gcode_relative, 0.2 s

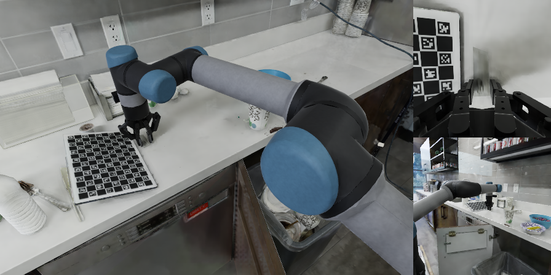R 813 392 20, 5 -1 -100, -1 -100 1, 25. Camera 179 514 524, 67 -38 -64, -52 -85 -5

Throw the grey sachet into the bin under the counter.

G91 G1 X-0.6 Y1.4 Z5.7 A0.0 B0.0 C0.0 S24.3
